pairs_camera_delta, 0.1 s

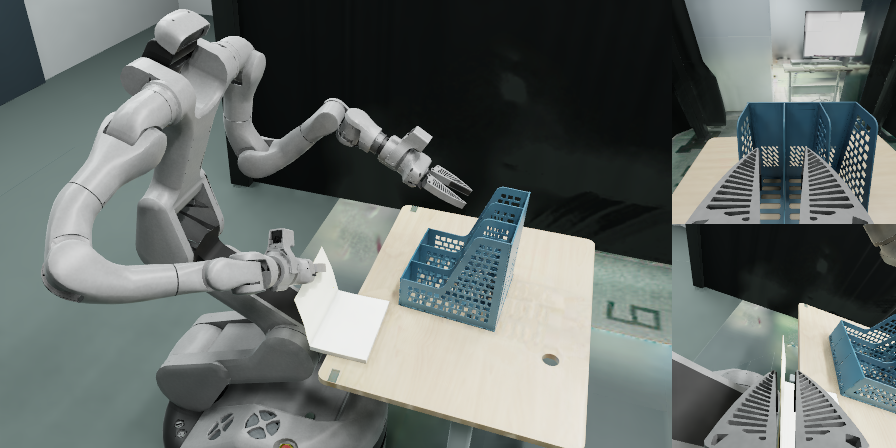R -47 113 1608, 40 4 91, 91 -13 -40, 23. L 326 -71 1639, 84 55 -6, -39 52 -76, 56. Base. Camera 1136, 0 -83 -56

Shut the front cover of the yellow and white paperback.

R: position x=-2 y=+1 z=+2 rotation rx=+0.1 ry=-0.1 rz=+0.2 grip=+1 | L: position x=+0 y=+0 z=+0 grip=-1 | base forward=+0 left=+0 turn_left=+0.0
